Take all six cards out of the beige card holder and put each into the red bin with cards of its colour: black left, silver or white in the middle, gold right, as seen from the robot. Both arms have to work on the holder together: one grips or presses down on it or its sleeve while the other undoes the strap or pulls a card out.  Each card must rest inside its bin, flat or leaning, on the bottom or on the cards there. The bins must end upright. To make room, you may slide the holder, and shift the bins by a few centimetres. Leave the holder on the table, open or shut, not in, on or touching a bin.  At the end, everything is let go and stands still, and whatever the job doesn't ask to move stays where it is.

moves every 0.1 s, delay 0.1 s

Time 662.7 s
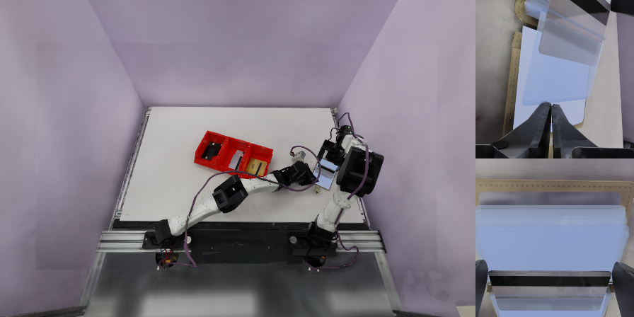C559 R614737384513597522587500451084 L598741366582541539550415483000

R509492513502497499500 L479546496495498517500
R508491510501497499500 L479546496495498517500
R507490511501497499500 L479546496495498517500
R506485510501495499500 L479546496495498517500
R505481507501494499500 L479547496495498517500
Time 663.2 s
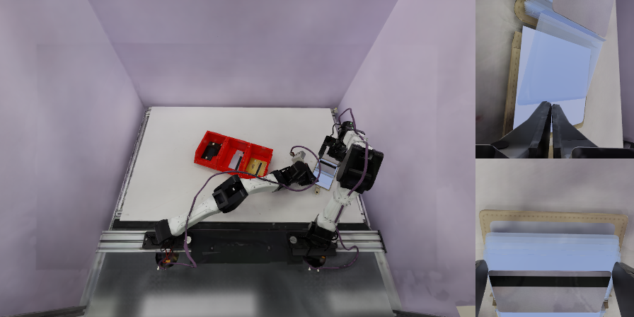C559 R617736389512596524588500453084 L598741366582541539550415483000

R504483504500494499500 L479546496495498517500
R503487503500496499500 L479546496495498517500
R502493500 L479546496495498517500
R502496499 L479547496495498517500
R502496500 L479546496495498517500
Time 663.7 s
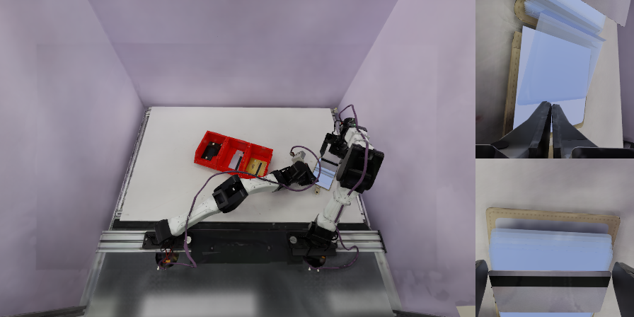C559 R618732390512596524590500457084 L598741366582541539550415483000

R502496501 L479546496495498517500
R502496502 L479546496495498517500
R502496502 L479546496495498517500
R502497502 L479546496495498517500
R501498501 L479546496495498517500
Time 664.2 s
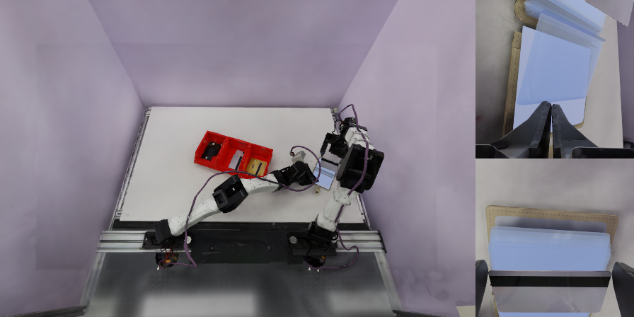C559 R618732390512596524591499458084 L598741366582541539550415483000

L479546496495498517500
L479546496495498517500
L479546496495498517500
R500488500502498500500 L482527496496498514500
R499477500502497500500 L484508496498499511500
R498469500504495499500 L486489496499500509500
R496462500507494498500 L490471496500501505500
R494462499510493497500 L495456497502501502500
R493462498512493496500 L500439498504502497500
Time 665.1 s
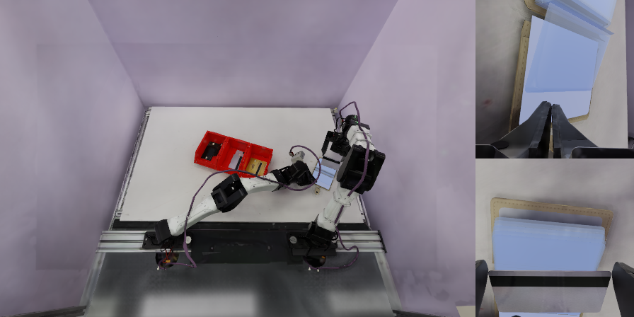C559 R618726391511596526592500462084 L595741365580546538555418485000

R492466498513493495500 L503438500504502495500
R492473498513492495500 L505438501504501493500
R493476501514492495500 L496424502505501491500
R492476504515492495500 L487410503505501491500
R488476506517492495500 L476395504505501490500
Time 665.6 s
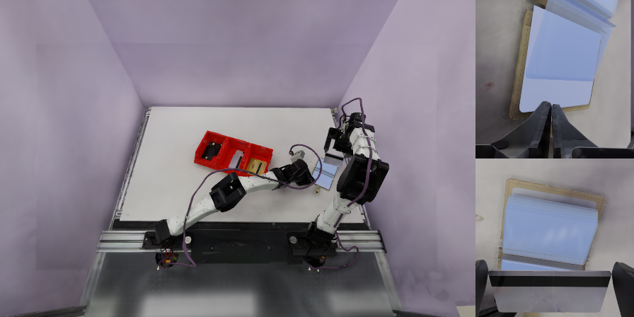C559 R616716389513591538595500468084 L592739364577551537559421486000

R484475507517491495500 L472380509507501487500
R465480509514484496500 L458384510506501489500
R447484511511477497500 L446396508505501492500
R426491511507471498500 L436413502503502495500
R414497508505468499500 L432425497502502497500
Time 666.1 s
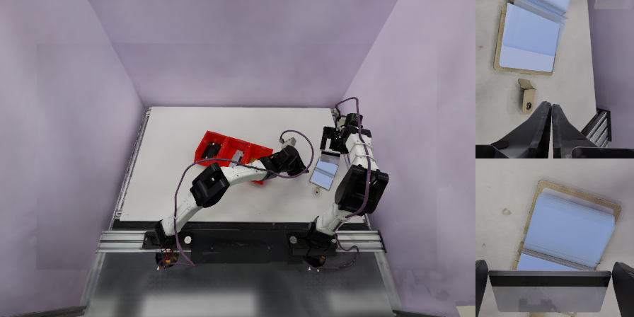C559 R606709389509586551599499484084 L576714366578549539558420486000

R409499506503468499500 L430439486503502498500
R408499505503468500500 L430450477503502498500
R409499504503469500500 L430463465504502498500
R410499503502469500500 L432470459504502498500
R410500503502469500500 L433475457505501497500
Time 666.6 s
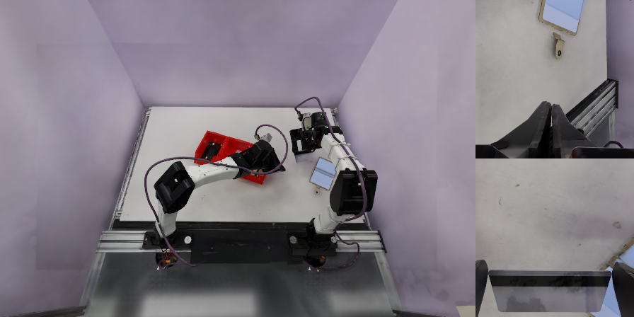C559 R571709390488586550597499525084 L546704359574555538563423489000

R410501505501469500500 L435475458506501496500
R410503504500469501500 L435476459507500496500
R410504503499469500500 L435478460507499496500
R409504501499468500500 L434482460507498497500
R409504499499468500500 L432489459505498499500
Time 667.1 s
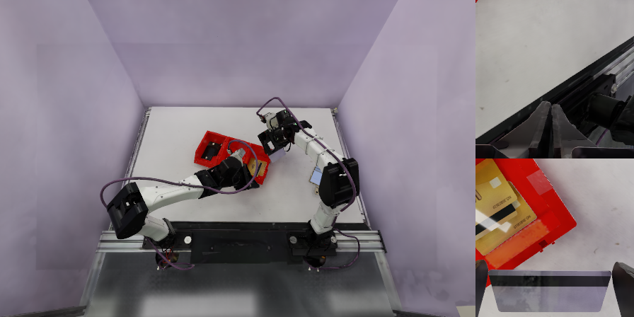C559 R537710392470586542579498561084 L518703340573557538565425488000

R409504497498468500500 L454492474504498500500
R410505496497468500500 L476493488503499500500
R411505495497467500500 L494495499
R412507492496467499500 L499498502
R441508488496476499500 L500494502
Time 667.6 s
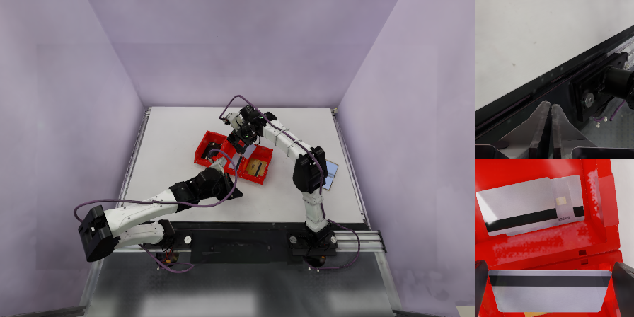C559 R501710396456585527549498587084 L503702332572557540566426488000

R470507485496485498500 L501492502503500498500
R496508482495493497500 L501491502503500498500
R502501490497497499500 L501492502503499498500
R500499495 L501492502502499498500
R499498497 L501492501
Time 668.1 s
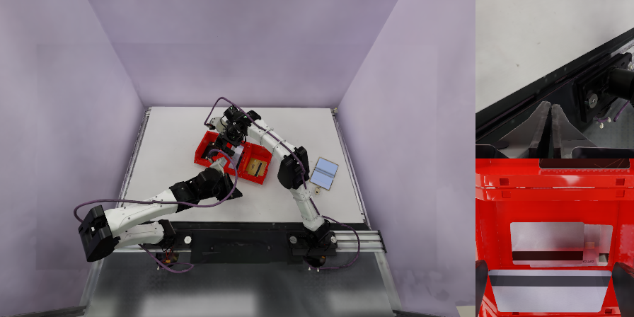C559 R490712393454587517534499594084 L503702332571557541566426487000

R498498497 L502494501
R498498497 L502495500
R499498498 L502496500
R500498499 L502496500
L502496500
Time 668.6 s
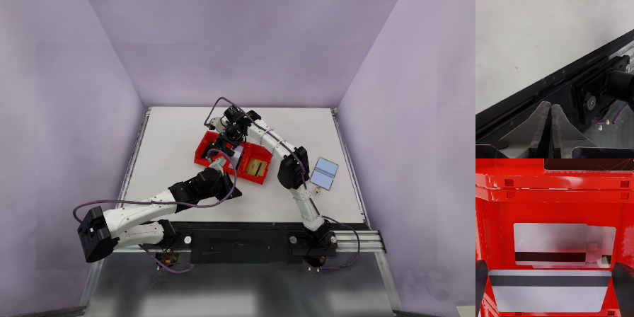C559 R489712392453587516533501594084 L503702332571556542566426487000

L502496500
R500498500 L502496500
R500497500 L502496500
R500497500 L502496501
R500496501 L501497501
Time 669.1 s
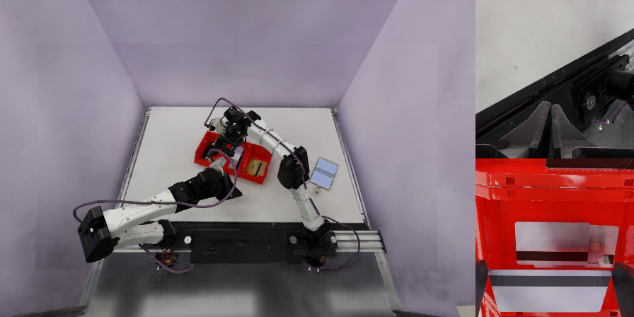C559 R489713392453587515533501594084 L503702332571556542566426487000

R499495501 L501498501
R499494502
R499495502
R499497502
R499498502
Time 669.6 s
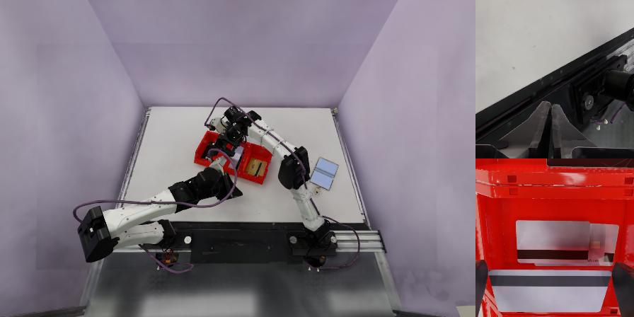C559 R490712391453587516533501594084 L503701332572555542566426486000

R499499502
R499500502
R499500501
hold
hold
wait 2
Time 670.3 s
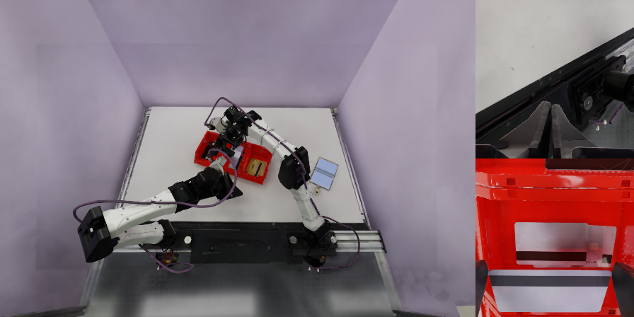C559 R489712392453587516533500594084 L503701332572555542565425486000

hold
R501517500 L500500499500501500522
R501534501 L500501499500501500522
R501549501 L500500499500500500540
R498553504 L500500499500500500524
R496543507 L500501500500500500539
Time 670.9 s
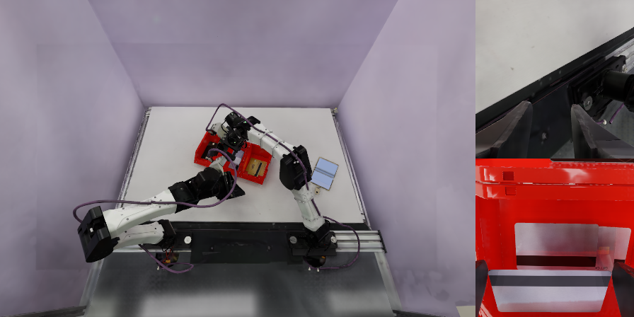C559 R491722390454588514533502594084 L503701332572555542565425486034

R495532509503500502500 L500501500500500500525
R495526509503500502500 L500501500500500500539
R497527507 L500501500500500500524
R499525504 L499501500500500501516
R501521502
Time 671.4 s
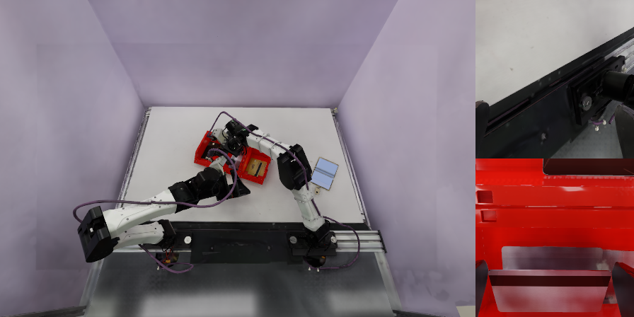C559 R489731392452586517533500594084 L503700332572555543565425486087

R501516502499500499514
R501515501498500498505
R502516499497500498500
R503517499497500498500
R503516499497500498500
